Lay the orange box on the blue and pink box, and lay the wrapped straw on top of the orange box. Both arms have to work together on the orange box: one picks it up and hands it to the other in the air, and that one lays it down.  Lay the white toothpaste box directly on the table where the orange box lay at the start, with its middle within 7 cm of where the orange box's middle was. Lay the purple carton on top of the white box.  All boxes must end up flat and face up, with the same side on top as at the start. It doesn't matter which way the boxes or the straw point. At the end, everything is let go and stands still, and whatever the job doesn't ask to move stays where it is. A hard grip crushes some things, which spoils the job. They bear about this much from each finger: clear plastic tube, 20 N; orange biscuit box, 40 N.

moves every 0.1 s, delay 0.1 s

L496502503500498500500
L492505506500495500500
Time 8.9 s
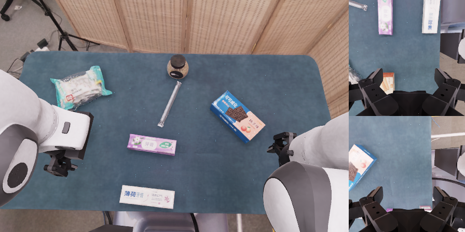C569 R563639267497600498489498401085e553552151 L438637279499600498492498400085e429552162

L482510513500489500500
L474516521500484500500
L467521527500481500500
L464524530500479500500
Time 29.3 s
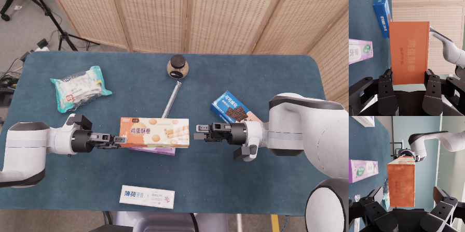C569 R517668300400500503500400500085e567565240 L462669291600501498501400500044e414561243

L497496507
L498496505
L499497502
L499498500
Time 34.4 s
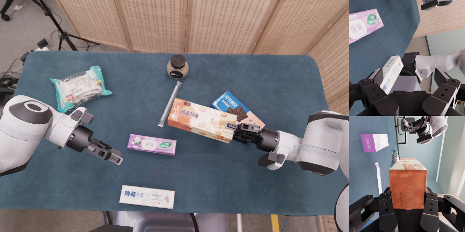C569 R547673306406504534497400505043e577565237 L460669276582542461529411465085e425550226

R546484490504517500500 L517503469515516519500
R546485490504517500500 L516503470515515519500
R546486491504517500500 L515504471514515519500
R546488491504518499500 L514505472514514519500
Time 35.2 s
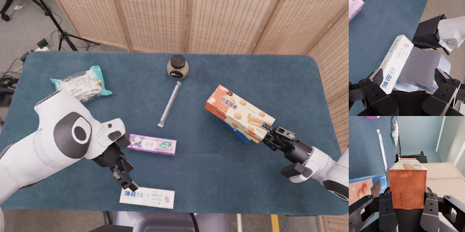C569 R576673306423504563499400506043e584564231 L471671261545576453534437430085e436544200

R530516492504512498500 L507513481515514519500
R525524492503510498500 L506514483515514519500
R516530493503507498500 L505516485515514519500
R511532494503504498500 L504518486515514518500
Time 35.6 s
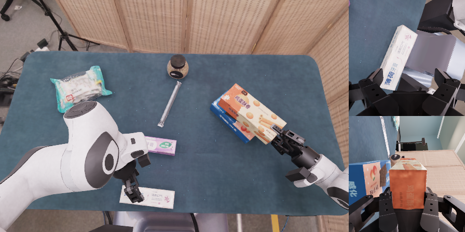C569 R586677306431505573499400506043e588566231 L474674255522588458529453417085e439545189

R506522496503502499500 L503520488515515518500
R504511497504501499500 L502521490515515518500
R503500498505500499500 L501523492515514517500
R502494498505500499500 L501524494515514517500
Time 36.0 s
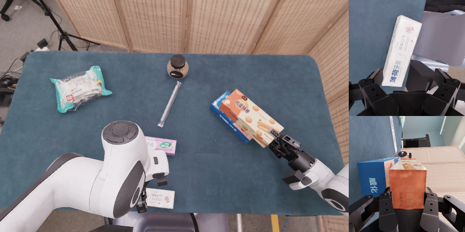C569 R587686305433507574498400507043e591570235 L476679252498595468519469407085e441546184

R502492498505500500500 L500526495515514516500
R501492497505500500500 L501528496515514516500
R501493497504500500500 L502522497510509511500
R501496496 L502522498508508509500
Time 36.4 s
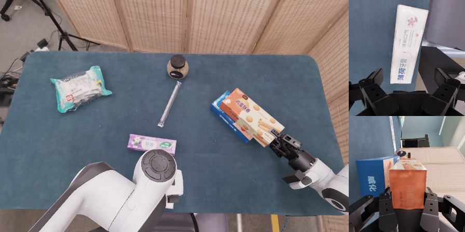C569 R588685305433505574498400505043e591571236 L476685250477596485506486401085e444546183

R499498497 L501521501507506507500
R498499497 L500521502507506507500
R497500497 L501520501506504505500
R497500497 L501519500505503504500
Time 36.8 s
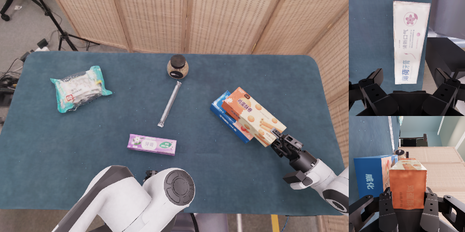C569 R589684305434504575498400503043e592571235 L476689250466594495496493400085e446546186

R497500497 L501518500505502503500
R498500497 L501517500505502503500
R499500498 L501517500504502503500
L502514499503501502500
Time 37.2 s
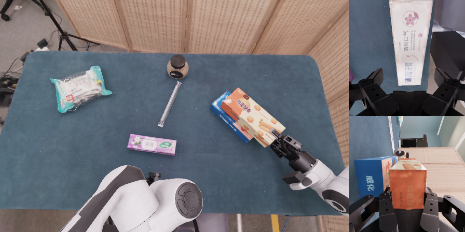C569 R588684305434504575498400503043e592571235 L475692251460592502489498401085e448546190

L503511498
L504508499501497498500
L504506500501496497500
L504505501501496497500
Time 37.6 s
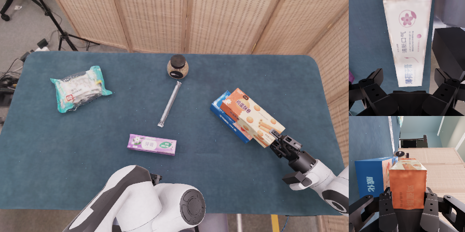C569 R588684304433504574498400503043e592571235 L475694250458590505486499401085e449546193

L504505501501496498500
L503505500500497498500
L502504499
L502502499
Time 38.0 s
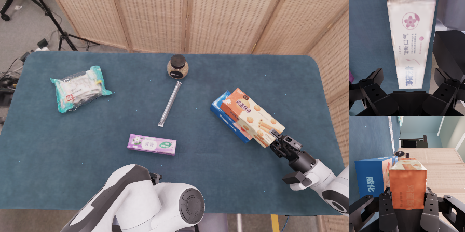C569 R588684304433504574498400503043e592571235 L476695250459591505489500401085e449546194

hold
hold
hold
hold
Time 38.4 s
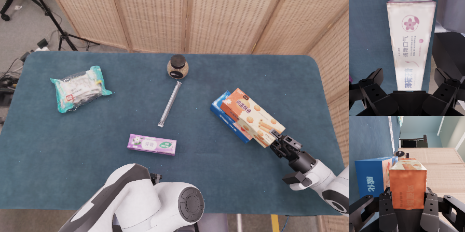C569 R588684304433504574498400503043e592571235 L476696250460592504490500401085e449546196

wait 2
R500504500 L500503500
R500509500 L500506500
R500513500 L501510500
R500518500 L503513499
R500518501500500500540 L504515499
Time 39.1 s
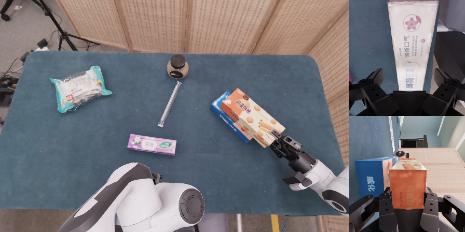C569 R588685304433504574497400503043e592571235 L476697251459591506489501401085e449546198

R501515502500500500540 L505516498
R501512503500500500540 L505516498
R501510504500500501531 L505516497
R501509504500500501522 L504516497
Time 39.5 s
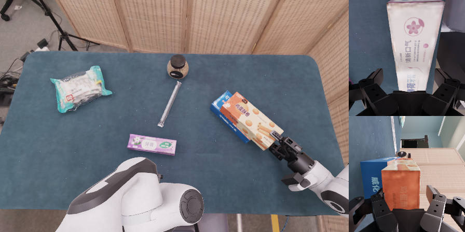C569 R588687304433504574497400503067e593572236 L476700251459591506489502401085e448546208

R501509503500500501514 L503516497
R504509499500500501505 L502516497
R507507494 L500515498
R513504487 L500511498498499500460
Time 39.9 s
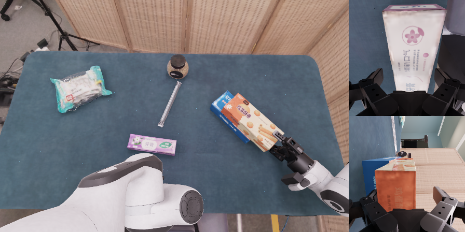C569 R588688304433504574498400503085e594574237 L477704251460591506488502401085e446548217

R518502480 L499508499498499501460
R522498475500499499500 L499504499499499501460
R524495473501498498500 L498502500500499502460
R520485477503493494500 L498501501500500502460
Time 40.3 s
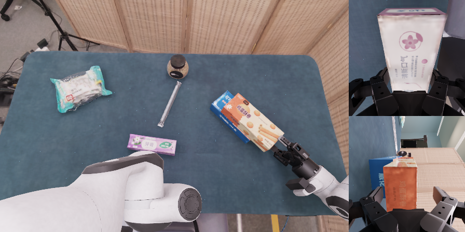C569 R593688299433503574498400502085e596575235 L477707250461592504489500401059e444549223

R514476482506489490500 L497499501500500502460e501500500
R506466490508484486500 L497499501500500502460
R501459497509482484500 L497499501500500502460
R494458502509481483500 L497494501500500502460
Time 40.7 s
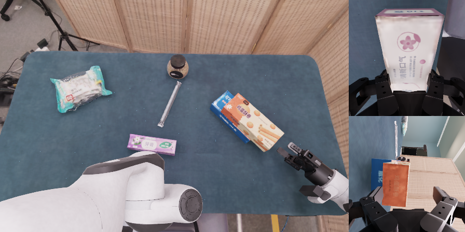C569 R598683293426504567490401495085e598573232 L477706250461592505489500401052e444549223

R488461505509481482500 L496488501
R481469507509481482500 L492476504500499502490
R476477508509480481500 L486465508
R472485510509481481500 L473461518503500503490
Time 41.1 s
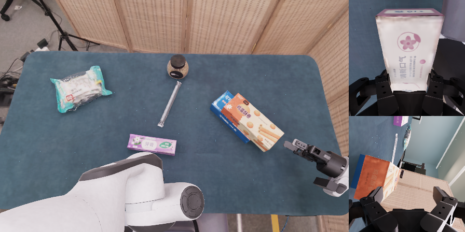C569 R596672294415510552477404481085e593567229 L479704248462592500493497400052e445548218

R470490512510481480500 L461461525506500503490
R467493514510481480500 L453467528506499504490
R466494515510481480500 L450473526504498503490
R465496516510481480500 L450481524502496503490
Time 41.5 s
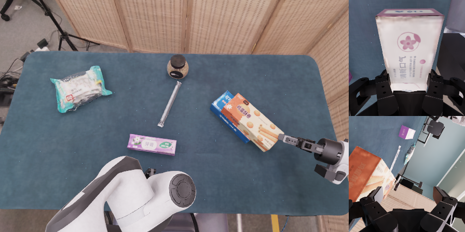C569 R588669298409519536468412466085e587564229 L471695256461592501495499400052e449546197

R464497516510481480500 L452487521500495502490
R463498517510481480500 L453492520499495501490
R463499517511482481500 L453495522499495501490
R463499517511482481500 L452496524499496501490
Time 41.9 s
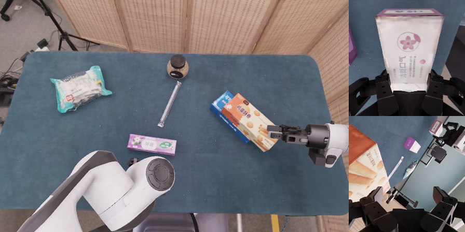C569 R577668303407532520463422450085e581561230 L458692263460591500502501400052e449546193

R464499517511482481500 L454498525499496500490
R465499517511482480500 L456499524499496499490
R465498518512482480500 L458500524499496499490
R465498518512482481500 L460501525499495499490
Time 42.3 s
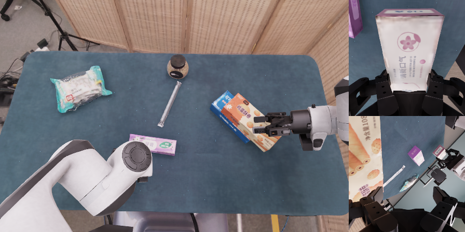C569 R566669308411545506462434435085e574559230 L444691270458591498509501400052e448546197

R465497518512482481500 L461501527499495498490
R465498518512482481500 L462501528499495498490
R466498518512482481500 L462501528499495498490
R466497518512482481500 L462502528499495498490
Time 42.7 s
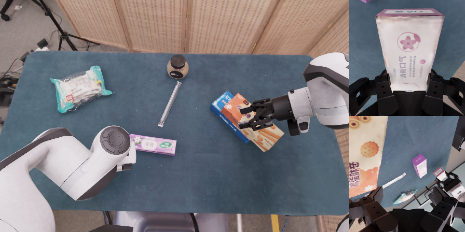C569 R555670314420560494467448421085e568558230 L431691277458591495514501401052e444545204

R466497519513482482500 L462502527499494498490
R466496519513482482500 L461502527499494498490
R466496520513482482500 L461502527499493499490
R466496520513482482500 L460502528499493499490
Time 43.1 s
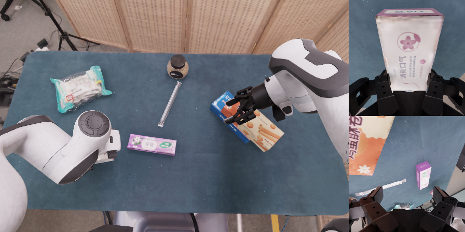C569 R544670319433573487477462410085e562557230 L419691285460591493520501402052e437546212

R466496520513482482500 L459501527498493500490
R466496521513482483500 L458501527498493500490
R466496521513482483500 L457501526498493501490
R466496522513483483500 L457501526497493501490
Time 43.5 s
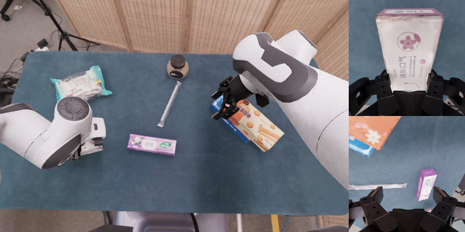C569 R533670324449585483492476403085e556557231 L408691292462592491526502403052e429547219

R466498523513483483500 L456501526497493501490
R466500524512484483500 L456503527497493501490
R467502525512485483500 L456505527497493501490
R468505525512485483500 L457510526497494501490
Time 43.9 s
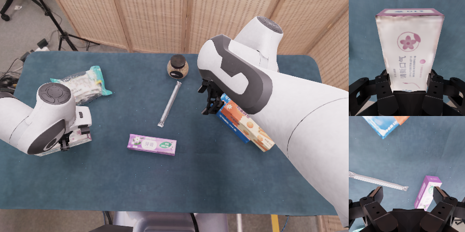C569 R524670328467593484510487401085e551558231 L395691300462592489533502406052e420550225

R470507524512486484500 L461513524497494501490
R477506519510491489500 L471511518498496501490
R481507517509492490500 L478514514498497501490
R485506516509493490500 L482514511498497502490
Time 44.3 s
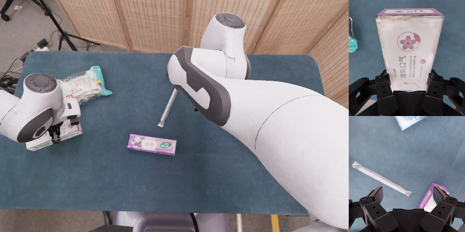C569 R516673333483598489526493404085e546560233 L385695306464592486538501407052e412554231

R486506515509493491500 L484513509498497502490
R486504513508495493500 L486510507498498502490
R487504511507497494500 L488508506498499503490e497509513
R490503510506498495500 L490507504498499503490e500507512
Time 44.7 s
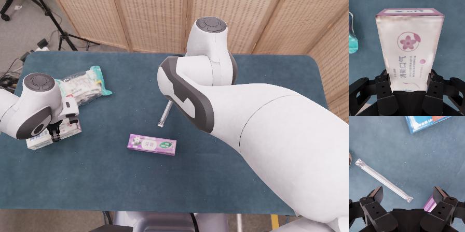C569 R514676335492599493535496406085e543561234 L382700308465593485540501408052e407558235

R492503509506499495500 L493506504498499503490
R492502509506499496500 L495506505499500503490
R492502509506499496500 L496505505
R492502508506499496500 L495506505
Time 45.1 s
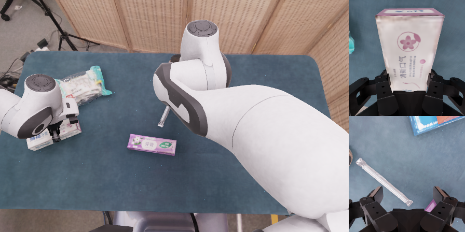C569 R513678335497600495540496408085e542562235 L381703308465592484541500409052e406560237

R492501508506500497500 L495503505
R493499507505501498500 L496501505
R494498506505502499500 L496498505
R495496506504503499500 L496497505
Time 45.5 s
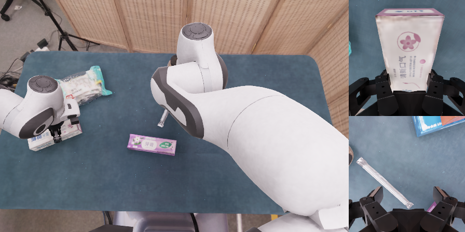C569 R513679336499600496542497409085e541562235 L381705308465592483541499409052e405561239

R495496506504503499500 L496496504
R495496505504503499500 L496496504
R494496504504502499500 L497496503
R496497502502502499500 L498497502
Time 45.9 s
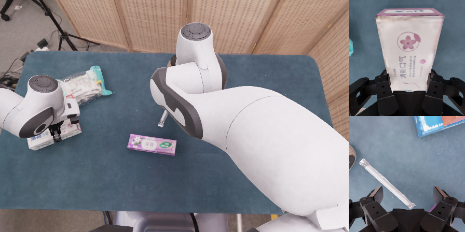C569 R512679337499600498541499409085e541562235 L380705309464592484541500409052e405561239

R498498500 L499497500
L499498499
R502499500 L499498498
R502499499 L499498498
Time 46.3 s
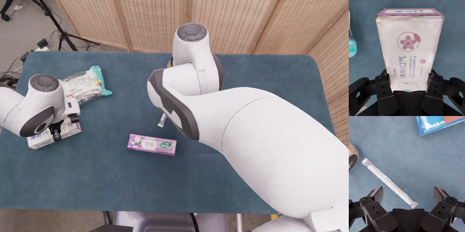C569 R511678338500600499540499408085e540562235 L380705310463592484540501408052e406561240

L499498498
L500498498
L500498498
L500498498
L500498498
L500498499
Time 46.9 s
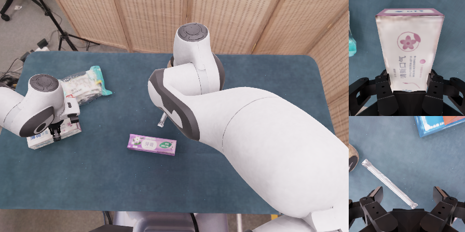C569 R511678338500600500540499408085e540562235 L380705310463591484540500409052e406561240

hold
hold
hold
L502500499
L502500499
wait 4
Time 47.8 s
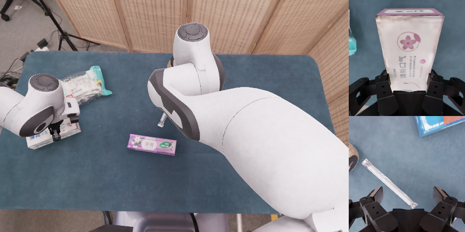C569 R511678337500600500540499408085e540562235 L380704309462591484540500409052e406561239

hold
hold
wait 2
R496500503500497501460 L500503500500499500533
R492500506500494501460 L500505500500499500533
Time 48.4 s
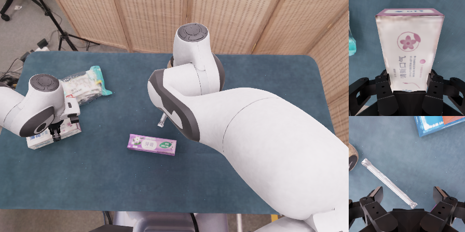C569 R511678337500600499540499408083e540562235 L380704309462591484540500408052e406561239

R484502511500488501460 L500505500500499499533
R477504517500482500469 L500505500500500499526
R474511522500477500479 L500500500500500499517
R473519525500474500488 L500496500500500499508
